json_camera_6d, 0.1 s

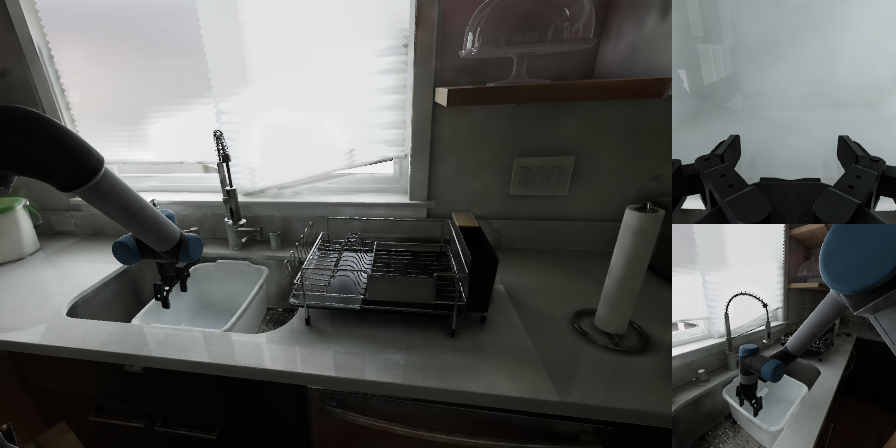R -527 244 1092, -5 91 40, -19 39 -90, 85. Camera 792, -5 -92 -38
{"arm": {"position": [-0.527, 0.244, 1.092], "rotation": [0.982, 0.116, -0.152, -0.186, 0.390, -0.902], "gripper": 0.085}}

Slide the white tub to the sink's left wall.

{"arm": {"position": [-0.555, 0.243, 1.096], "rotation": [0.982, 0.120, -0.147, -0.182, 0.386, -0.904], "gripper": 0.085}}
